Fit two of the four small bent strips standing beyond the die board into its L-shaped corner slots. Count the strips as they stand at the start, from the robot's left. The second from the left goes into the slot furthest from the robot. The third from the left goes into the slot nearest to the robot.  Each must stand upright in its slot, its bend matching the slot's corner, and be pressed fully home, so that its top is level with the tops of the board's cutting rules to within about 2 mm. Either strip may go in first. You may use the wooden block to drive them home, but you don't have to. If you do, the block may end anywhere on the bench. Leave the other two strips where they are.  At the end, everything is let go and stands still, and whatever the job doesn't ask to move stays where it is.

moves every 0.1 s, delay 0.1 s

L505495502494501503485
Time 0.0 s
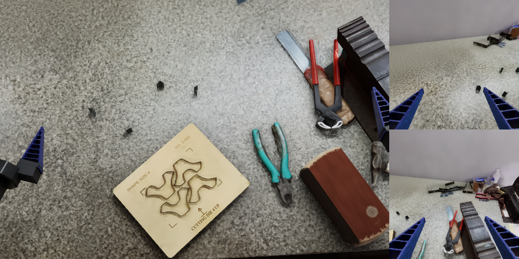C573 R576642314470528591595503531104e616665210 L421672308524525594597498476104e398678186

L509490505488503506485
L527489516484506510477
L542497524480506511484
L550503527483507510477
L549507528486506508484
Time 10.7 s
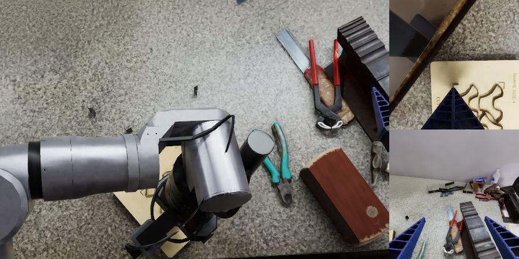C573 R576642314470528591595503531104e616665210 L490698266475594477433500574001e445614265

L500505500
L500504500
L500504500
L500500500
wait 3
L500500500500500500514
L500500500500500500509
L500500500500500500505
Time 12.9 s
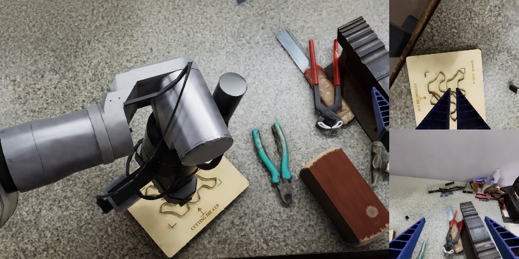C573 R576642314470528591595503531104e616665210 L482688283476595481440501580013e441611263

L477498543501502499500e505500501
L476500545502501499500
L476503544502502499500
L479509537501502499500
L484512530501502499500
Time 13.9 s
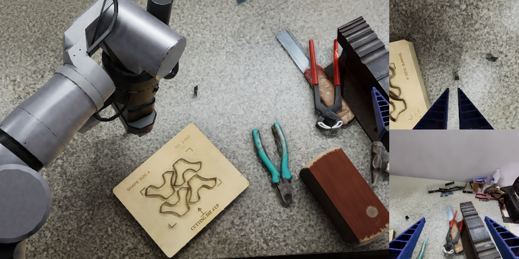C573 R576642314470528591595503531104e616665210 L467693313478597486448501585017e448618266

hold
hold
hold
L501507500e499503501
L501520500e499509502
L501524498e499511502
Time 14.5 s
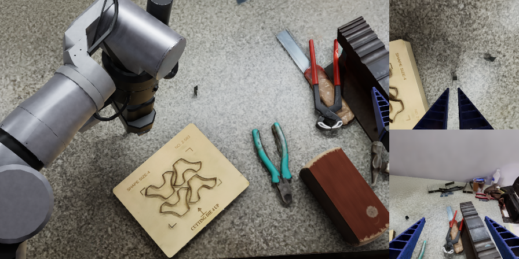C573 R576642314470528591595503531104e616665210 L467695313478597487448500585017e448618266

L499514498e499506501
L499504499
hold
hold
hold
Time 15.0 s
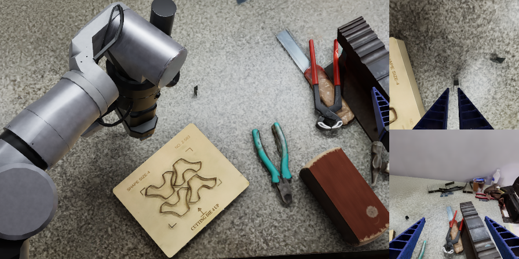C573 R576642314470528591595503531104e616665210 L467700313478597487448500586017e448620266

hold
L500500500500499500483
L500500500500499500483
L499500500500500500494
hold
hold
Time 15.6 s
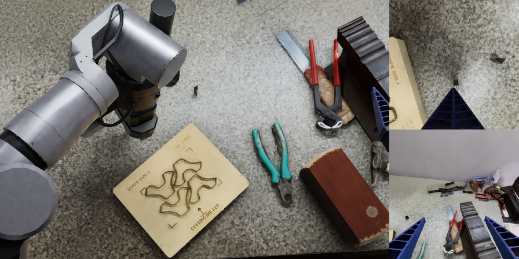C573 R576642314470528591595503531104e616665210 L467700313478597486448500585001e447620266

hold
L500494500
L500488500
L501486501499509497500
L502488500498519494500
L506488498498529492500
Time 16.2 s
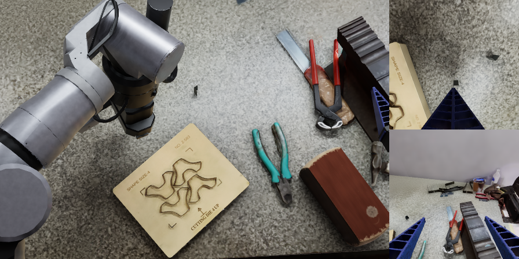C573 R576642314470528591595503531104e616665210 L467696313479597487457503590001e446618266

L510486497498538490500
L513486495499540491500
L516488495500540491500
L519489494500541492500
L520490494501540493500
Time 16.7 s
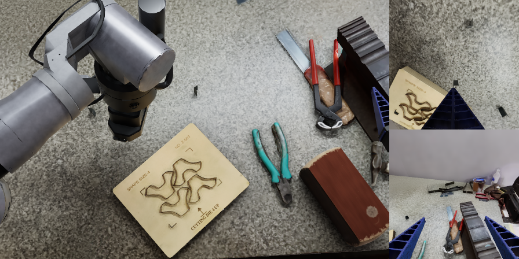C573 R576642314470528591595503531104e616665210 L472690310489599495527508596001e438614264

L522492493502540493500
L522493492503540493500
L522495492503540495500
L522496492504540496500
L523498492505541496500
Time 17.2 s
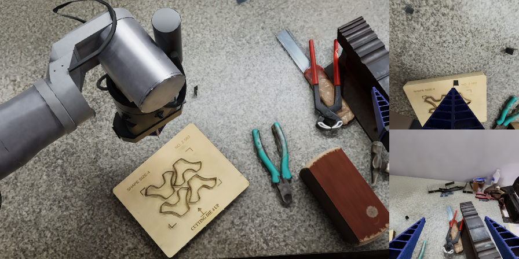C573 R576642314470528591595503531104e616665210 L483687306500600503587499550001e434612263

L521500492506541496500
L519503493507540497500
L517504494507540498500
L515505494508540499500
L512507496509539499500
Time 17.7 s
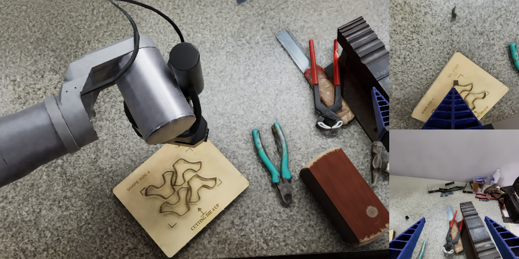C573 R576642314470528591595503531104e616665210 L493688303511599512596492474001e432614263

L508508496508534500500
L505508497508529500500
L503506499506521500500
L501506499504513501500
L500502500502506500500
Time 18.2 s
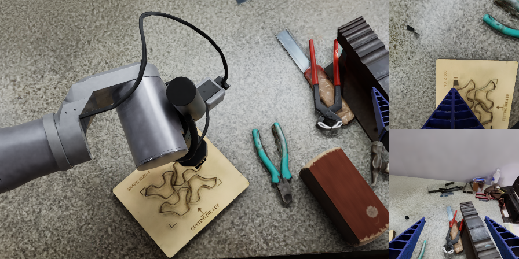C573 R576642314470528591595503531104e616665210 L496692302519597517569499428001e428616262

hold
hold
hold
hold
L501503499
L501506499
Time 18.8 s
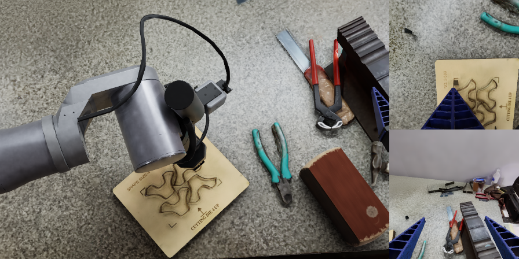C573 R576642314470528591595503531104e616665210 L495692302519597517567500425001e427617262

L500505499
L500504499
L500504500
L500504500
L500503499
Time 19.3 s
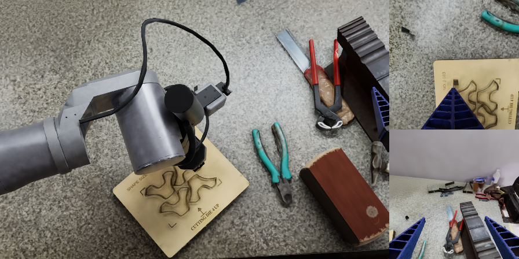C573 R576642314470528591595503531104e616665210 L496694302520597517567500426001e427618262

L500502500
L500503500
L500503500
L500503500
L500503500
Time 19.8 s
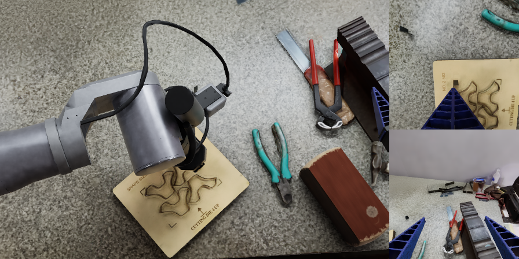C573 R576642314470528591595503531104e616665210 L496695302520597517567500425001e427618262

L500504500
L500505500
L500507500
L500508500
L500508500
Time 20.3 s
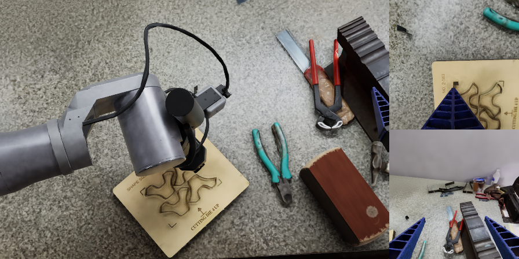C573 R576642314470528591595503531104e616665210 L496697302520596517567500425001e427619263

L500506500
L499505500
L499505500
L500504500
L500504500
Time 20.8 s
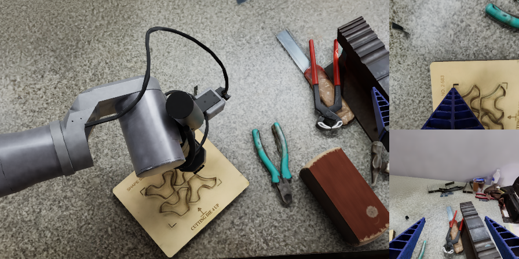C573 R576642314470528591595503531104e616665210 L496699302520596517567500425001e427620263

L500505499
L499506499
L500500500
L500500500500500500500
hold
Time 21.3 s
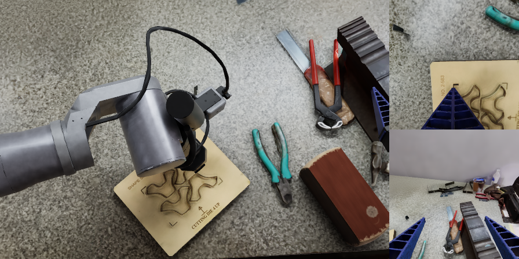C573 R576642314470528591595503531104e616665210 L496699303520596518567500426001e427620263

hold
hold
hold
L500501500500500500514
L500501500500500500509
L499501500500500500505
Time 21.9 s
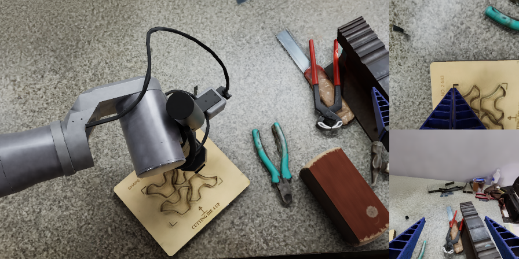C573 R576642314470528591595503531104e616665210 L496699303520596518567500425007e427620263

hold
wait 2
L499493500
L499486500
L496480501501500500518
L491478501501500500518
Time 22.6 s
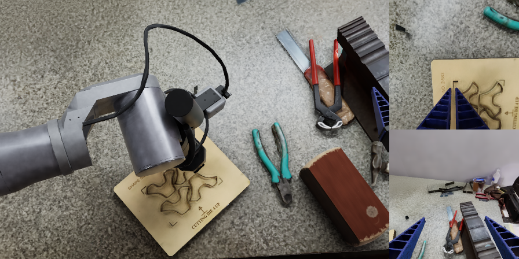C573 R576642314470528591595503531104e616665210 L495697302520596517567500426013e426619262

L480475500500500500530
L471472500501500500521
L466473500501500500530
L466476498500501499521
L469481499501500499530
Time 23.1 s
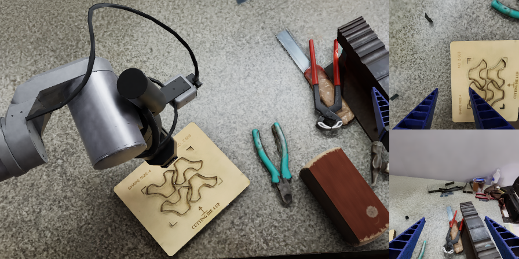C573 R576642314470528591595503531104e616665210 L482685302520596517566500425059e416613257

L472487499501499500521
L482495498500500500530
L489501500500500500521
L496502500500500500511
hold
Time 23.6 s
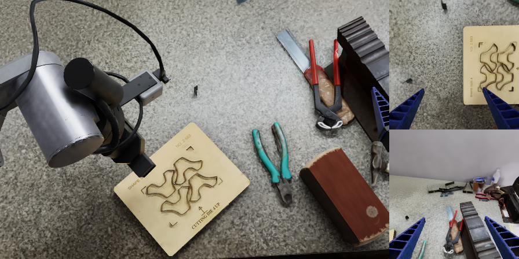C573 R576642314470528591595503531104e616665210 L471681302520596518567500426102e408612252

hold
hold
hold
hold
hold
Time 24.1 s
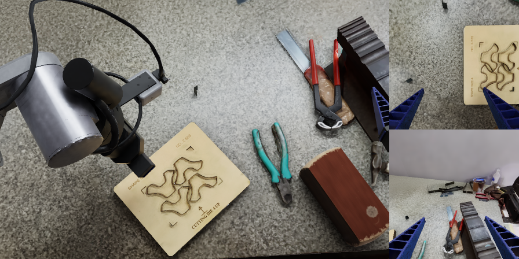C573 R576642314470528591595503531104e616665210 L471681302520596518567500426103e408612252

hold
hold
hold
hold
hold
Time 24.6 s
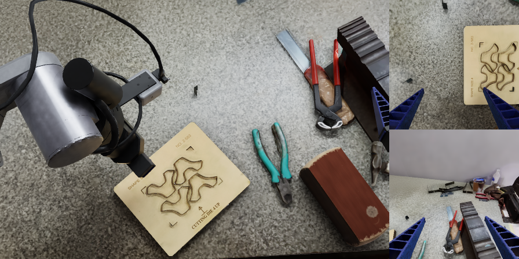C573 R576642314470528591595503531104e616665210 L471681302520596518567500426103e408612252

hold
hold
hold
hold
hold
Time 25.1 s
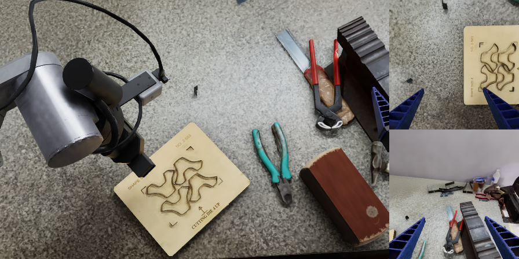C573 R576642314470528591595503531104e616665210 L471681302520596518567500426103e408612252

done
